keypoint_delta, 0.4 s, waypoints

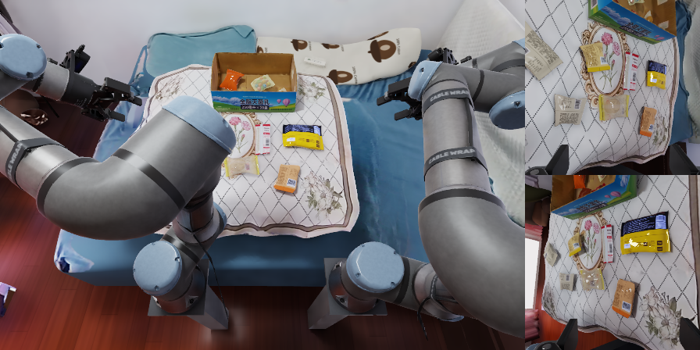R 322 602 579, -65 72 23, 75 67 1, 88. L -367 592 581, 62 75 23, 77 -64 2, 87. Camera 931, -2 85 53, 100 2 0

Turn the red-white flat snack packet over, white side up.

done
